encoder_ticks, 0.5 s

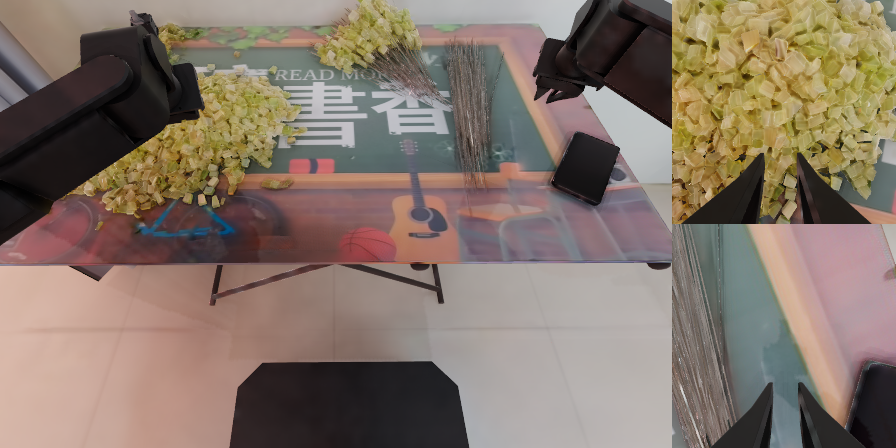R joints -63 40 65 -69 -70 -48 68, 705 -366 72, 32 -14 -94, -39 -92 0, 19. L joints 52 -42 -59 99 52 62 -73, 635 281 95, 49 11 -86, 25 -97 2, 25. Torso joints 120. Base. Camera 220 25 441, 50 0 -87, -1 -100 -1
1326,2499,2793,1263,1250,1500,2819,19,2641,1575,1373,3177,2637,2753,1214,25,120,0,0,2048

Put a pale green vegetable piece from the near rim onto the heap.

1326,2499,2793,1263,1250,1500,2819,20,2648,1524,1288,3308,2658,2867,1184,25,120,0,0,2048
